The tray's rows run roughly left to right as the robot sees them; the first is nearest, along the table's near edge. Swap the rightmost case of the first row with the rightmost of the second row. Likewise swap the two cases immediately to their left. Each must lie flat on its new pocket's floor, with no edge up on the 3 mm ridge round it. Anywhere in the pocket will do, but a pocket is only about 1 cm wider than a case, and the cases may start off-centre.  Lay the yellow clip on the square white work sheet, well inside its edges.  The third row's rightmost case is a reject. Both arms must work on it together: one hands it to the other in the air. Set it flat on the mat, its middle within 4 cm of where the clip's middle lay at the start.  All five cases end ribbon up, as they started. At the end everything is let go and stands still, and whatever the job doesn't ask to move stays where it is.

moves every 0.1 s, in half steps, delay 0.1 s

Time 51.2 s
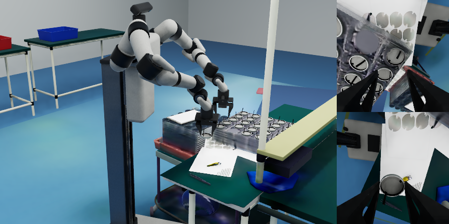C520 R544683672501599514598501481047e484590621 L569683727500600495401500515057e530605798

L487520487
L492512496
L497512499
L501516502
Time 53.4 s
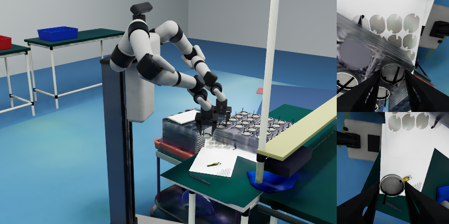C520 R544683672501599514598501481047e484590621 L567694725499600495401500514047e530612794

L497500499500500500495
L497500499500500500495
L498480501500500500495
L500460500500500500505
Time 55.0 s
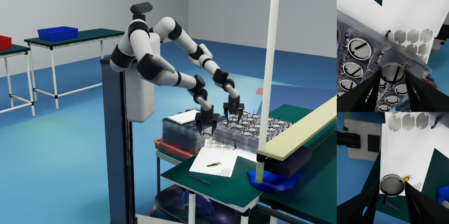C520 R544683672501599514598501481047e484590621 L581686714500600496401501514047e538610783

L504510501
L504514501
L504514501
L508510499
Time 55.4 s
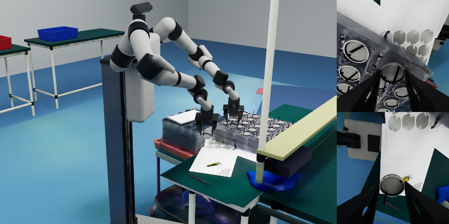C520 R544683672501599514598501481047e484590621 L580689714499600496401499514047e537611782

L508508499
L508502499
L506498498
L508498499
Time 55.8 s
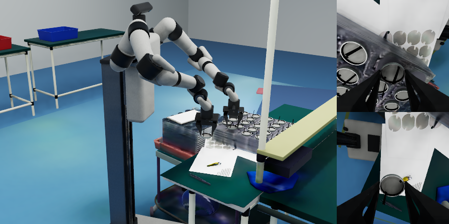C520 R544683672501599514598501481047e484590621 L580690714499600496401499514047e537612782

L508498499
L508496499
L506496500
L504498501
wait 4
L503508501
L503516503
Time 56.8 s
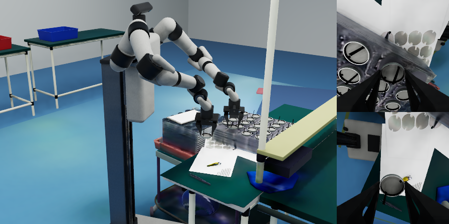C520 R544683672501599514598501481047e484590621 L581690714499600495401500514047e537612782

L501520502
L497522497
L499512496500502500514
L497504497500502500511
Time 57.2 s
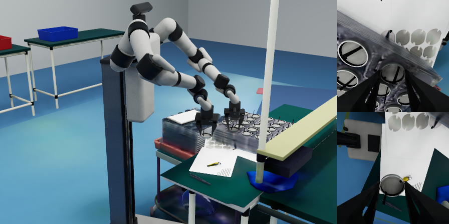C520 R544683672501599514598501481047e484590621 L582694714500600496401500514049e537614781

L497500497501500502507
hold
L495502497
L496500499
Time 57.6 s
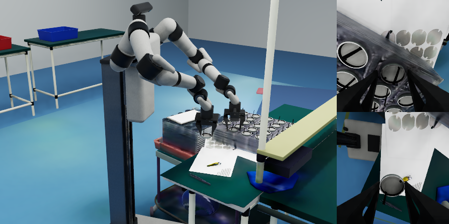C520 R544683672501599514598501481047e484590621 L582694714500600496401500514058e537614781

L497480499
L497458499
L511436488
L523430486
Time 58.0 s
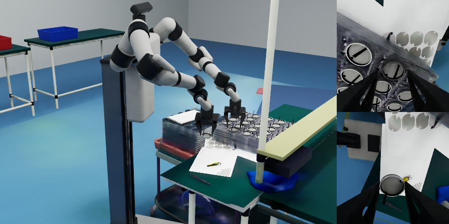C520 R544683672501599514598501481047e484590621 L583689713499600495401500515058e538612781

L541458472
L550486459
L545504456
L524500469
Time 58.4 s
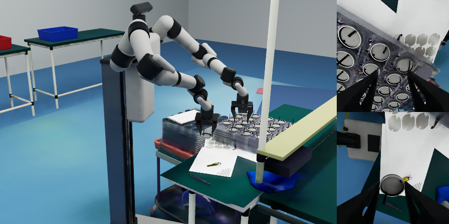C520 R544683672501599514598501481047e484590621 L591682708499600497401500514058e541608775

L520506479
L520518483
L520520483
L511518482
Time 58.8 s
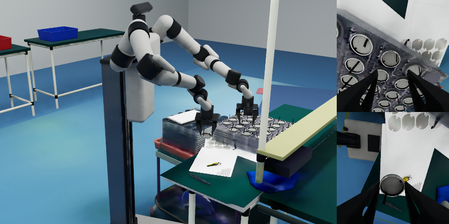C520 R544683672501599514598501481047e484590621 L596684704500600497401500514058e543609769

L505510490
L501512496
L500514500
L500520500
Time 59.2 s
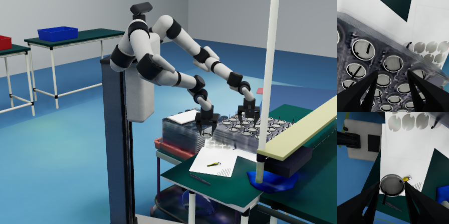C520 R544683672501599514598501481047e484590621 L597686702499600496401500514058e543610766

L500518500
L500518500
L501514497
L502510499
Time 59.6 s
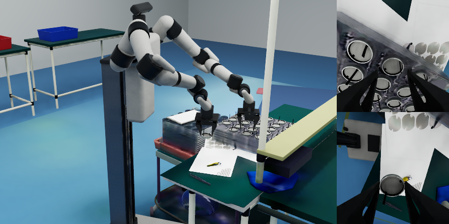C520 R544683672501599514598501481047e484590621 L597689703499600496401499514058e543612766

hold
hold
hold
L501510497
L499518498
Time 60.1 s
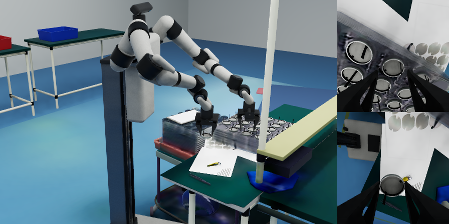C520 R544683672501599514598501481047e484590621 L597690702499600496401500514058e542612765

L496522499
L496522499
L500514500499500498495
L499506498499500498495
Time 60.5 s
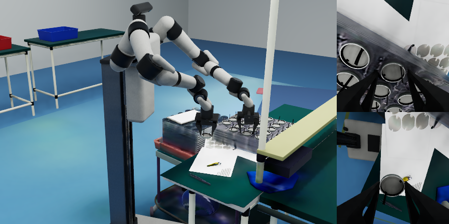C520 R544683672501599514598501481047e484590621 L597694702499600496401500514057e542614764

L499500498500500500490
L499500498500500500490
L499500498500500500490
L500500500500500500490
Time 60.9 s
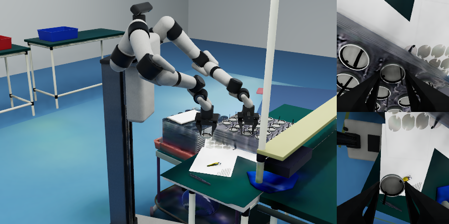C520 R544683672501599514598501481047e484590621 L597694702500600496401500514047e542615764

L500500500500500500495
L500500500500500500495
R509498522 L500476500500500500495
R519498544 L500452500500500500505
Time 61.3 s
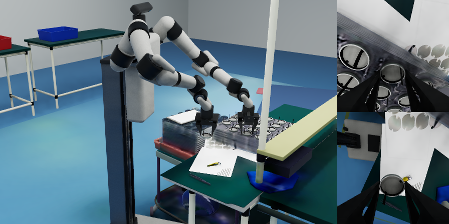C520 R544683672501599514598501480047e485590621 L597694702500600496401500514047e542614764

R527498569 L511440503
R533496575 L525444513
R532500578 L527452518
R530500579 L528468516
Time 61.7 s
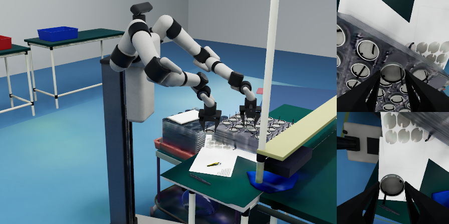C520 R549682682502599513598501480047e492594626 L599684702500600496401501515047e544609765

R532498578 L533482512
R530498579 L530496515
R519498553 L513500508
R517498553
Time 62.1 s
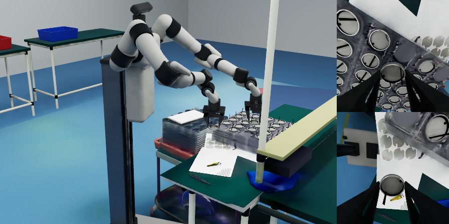C520 R555682696502599513598500481047e501600634 L605681705500600496401501514047e544607765

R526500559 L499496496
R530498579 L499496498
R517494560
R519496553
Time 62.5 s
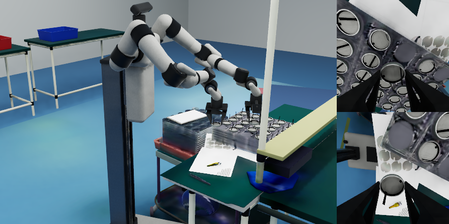C520 R559682707502599514598501481047e508603642 L605681705500600496401500514047e544607765

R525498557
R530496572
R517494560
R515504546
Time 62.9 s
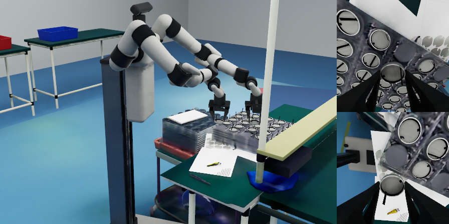C520 R563682717502599514598501481047e513605651 L606680705500600496401500514047e544607765

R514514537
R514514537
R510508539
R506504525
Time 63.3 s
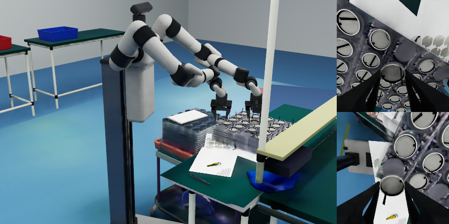C520 R567684723502599513598501480047e515607658 L606680705500600496401500514047e544606765

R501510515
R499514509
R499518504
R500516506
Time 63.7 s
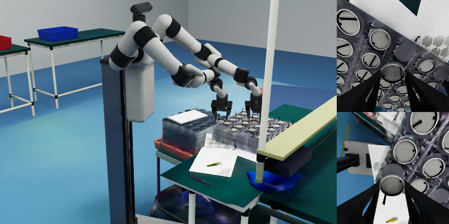C520 R567686725501599514598502480047e516608660 L606680705500600496401500514047e544606765

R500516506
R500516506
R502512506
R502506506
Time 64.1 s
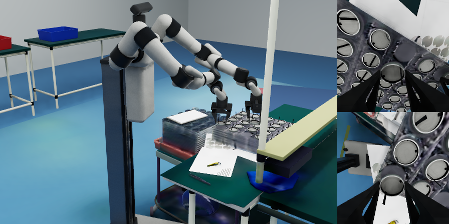C520 R567689725501599514598502480047e516610661 L606680705500600496401500514047e544606765

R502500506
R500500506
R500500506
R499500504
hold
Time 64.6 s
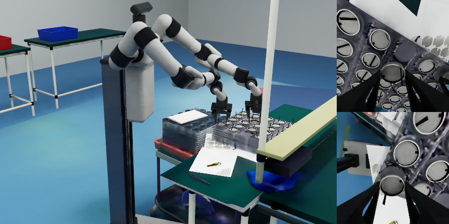C520 R567689726501599514598502480047e516610661 L606680705500600496401500514047e544606765

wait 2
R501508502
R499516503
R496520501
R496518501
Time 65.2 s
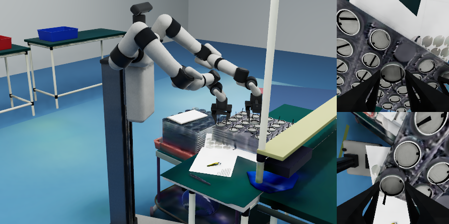C520 R567691726502599514598501480047e516611662 L606680705500600496401500514047e544606765

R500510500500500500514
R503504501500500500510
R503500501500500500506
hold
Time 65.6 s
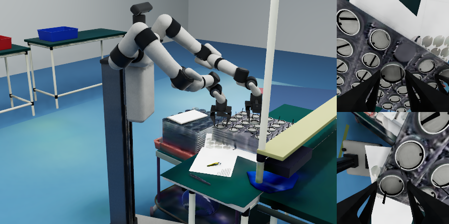C520 R567693726501599514598501481057e515612662 L606680705500600496401500514047e544606765

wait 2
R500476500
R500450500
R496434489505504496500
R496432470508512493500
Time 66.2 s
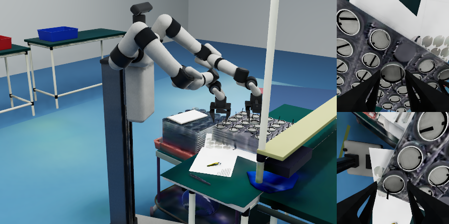C520 R566687728502599515598501482057e515611660 L606680706500600496401500514047e544606765

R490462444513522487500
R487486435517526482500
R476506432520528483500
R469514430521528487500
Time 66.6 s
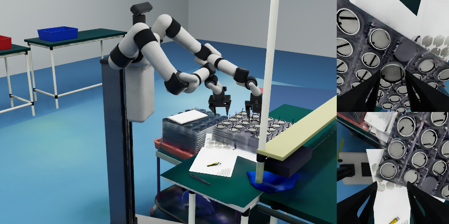C520 R566677721518595525595490469057e507615648 L606680706500600496401500514047e544606765

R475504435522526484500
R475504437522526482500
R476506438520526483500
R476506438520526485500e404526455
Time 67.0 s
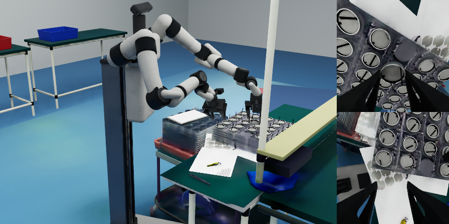C520 R562677709536587534586484451057e489626635 L606680706500600496401500514047e544607765

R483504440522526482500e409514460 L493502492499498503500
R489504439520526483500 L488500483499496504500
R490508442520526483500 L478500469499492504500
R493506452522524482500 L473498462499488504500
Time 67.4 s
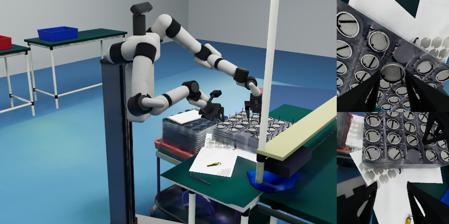C520 R562675698555574539572481434057e471630628 L604680704499600496401499512047e545607764

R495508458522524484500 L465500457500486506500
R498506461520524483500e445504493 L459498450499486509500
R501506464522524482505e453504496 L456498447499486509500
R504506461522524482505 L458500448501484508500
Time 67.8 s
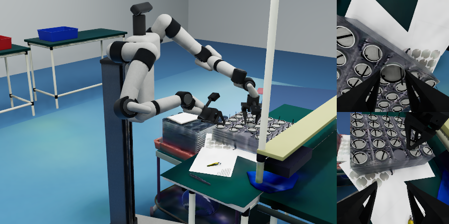C520 R563674691572558539557483420057e458633627 L598679695495600495400495503047e545608758

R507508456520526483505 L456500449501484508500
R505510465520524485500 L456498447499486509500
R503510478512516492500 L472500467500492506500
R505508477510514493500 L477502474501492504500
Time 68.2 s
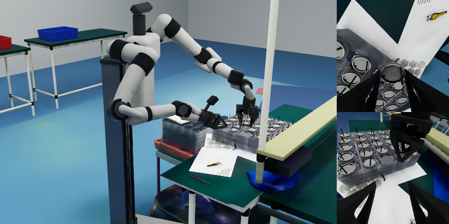C520 R565675684584543533542488410062e451637629 L590679686491599494401490494047e545609751

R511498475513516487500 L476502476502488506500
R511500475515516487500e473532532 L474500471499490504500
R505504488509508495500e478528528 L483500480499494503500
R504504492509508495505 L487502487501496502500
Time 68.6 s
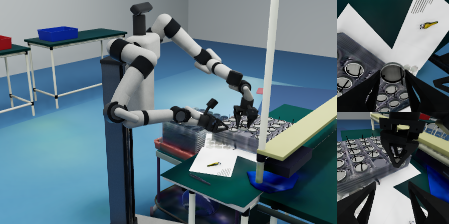C520 R566675679590534527531493405062e447640633 L586678681488599493402487488047e544609746

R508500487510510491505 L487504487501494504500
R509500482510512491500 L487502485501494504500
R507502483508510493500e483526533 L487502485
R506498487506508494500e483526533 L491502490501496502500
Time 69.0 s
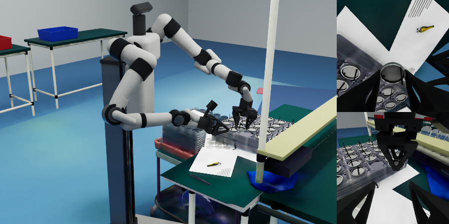C520 R568675677593528523525497403066e444644637 L584678678487599493402486486047e544609743

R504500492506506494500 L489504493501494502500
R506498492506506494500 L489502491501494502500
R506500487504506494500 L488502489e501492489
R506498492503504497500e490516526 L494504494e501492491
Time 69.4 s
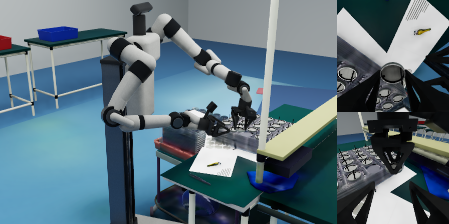C520 R569675675595522520520501402066e442648642 L582678676485599493403484483047e544609742

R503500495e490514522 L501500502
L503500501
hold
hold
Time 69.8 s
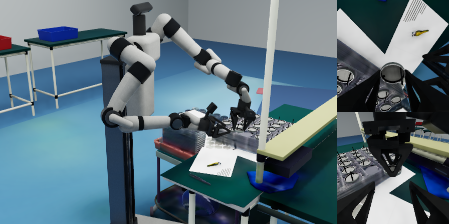C520 R569675674596521518518502402066e441650645 L581679676485599492403484483047e544608741

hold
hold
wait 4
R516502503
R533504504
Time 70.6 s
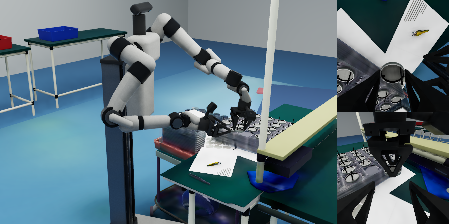C520 R570675674596521519519502402066e442650646 L582679676485599493403484483047e544608741

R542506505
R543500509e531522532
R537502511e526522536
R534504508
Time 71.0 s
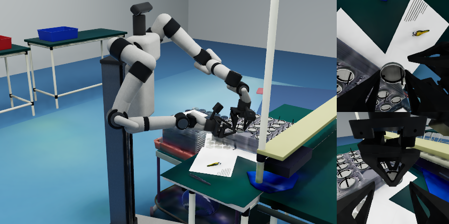C520 R577675676596521519519502402066e447653649 L582679676485599493403484483047e544608741

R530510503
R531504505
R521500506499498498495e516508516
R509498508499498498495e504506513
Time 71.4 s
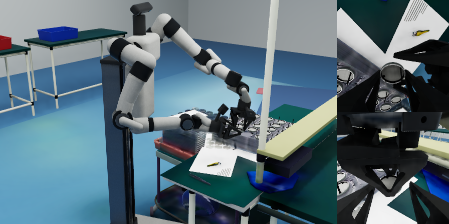C520 R582677676596521518518502402066e451655653 L582679676485599493403484483047e544608741

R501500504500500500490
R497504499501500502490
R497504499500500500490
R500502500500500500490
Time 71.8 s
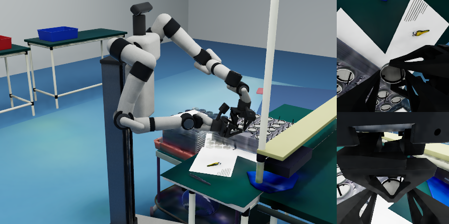C520 R583676677596521519519501402052e452655654 L582679676485599493403484483047e544608741

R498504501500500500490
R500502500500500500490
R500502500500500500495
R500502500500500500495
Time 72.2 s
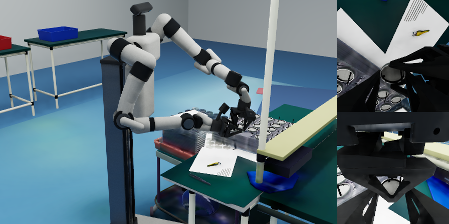C520 R583676677596521519519501402047e452655654 L582679676485599493403484483047e544608741

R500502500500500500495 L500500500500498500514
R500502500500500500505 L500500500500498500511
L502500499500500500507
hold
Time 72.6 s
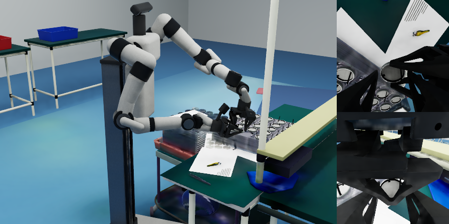C520 R583677677596521519519501402047e452655654 L582679676485599493403484482058e544608741

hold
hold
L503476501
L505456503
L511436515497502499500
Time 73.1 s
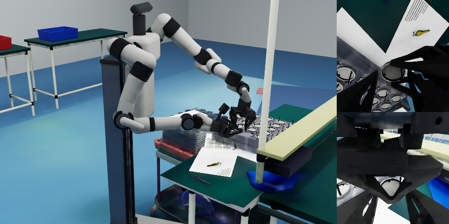C520 R583677677596521519519501402047e452655654 L582677676486599493403485482058e544606741

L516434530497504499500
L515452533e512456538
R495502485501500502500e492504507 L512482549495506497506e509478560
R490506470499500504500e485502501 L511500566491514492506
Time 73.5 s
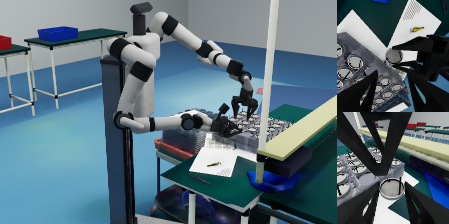C520 R583677676596521519519501402047e452655654 L584666680486599491402485485059e546599748

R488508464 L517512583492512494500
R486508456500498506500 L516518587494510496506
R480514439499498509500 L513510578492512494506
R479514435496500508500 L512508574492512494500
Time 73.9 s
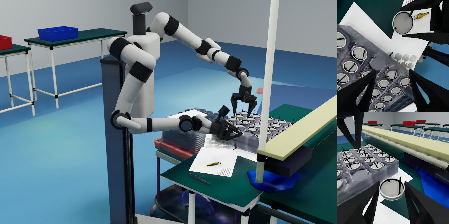C520 R581678667595524519519501402047e449655653 L586667693490599487401489496066e546600765

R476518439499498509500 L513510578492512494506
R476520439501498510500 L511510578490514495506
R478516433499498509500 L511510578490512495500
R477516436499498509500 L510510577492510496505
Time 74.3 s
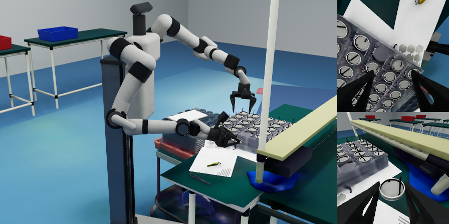C520 R577680653594528518519501402047e446652647 L589668707493598480400494506073e541600781

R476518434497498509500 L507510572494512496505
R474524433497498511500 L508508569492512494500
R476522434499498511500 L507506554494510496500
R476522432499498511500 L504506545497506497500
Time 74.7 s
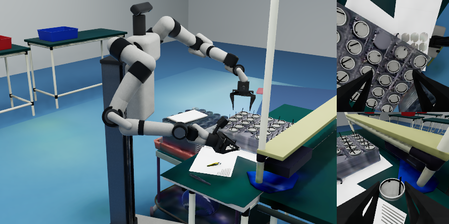C520 R574682640592533519520500402047e443649642 L592670720495597476401498515078e536598793

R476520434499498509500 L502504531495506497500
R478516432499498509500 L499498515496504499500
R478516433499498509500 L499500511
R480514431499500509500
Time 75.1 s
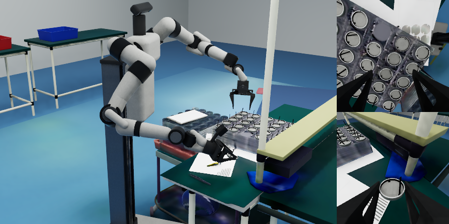C520 R569687626590540520521501402047e442646638 L592671726495597474402500517078e533597797

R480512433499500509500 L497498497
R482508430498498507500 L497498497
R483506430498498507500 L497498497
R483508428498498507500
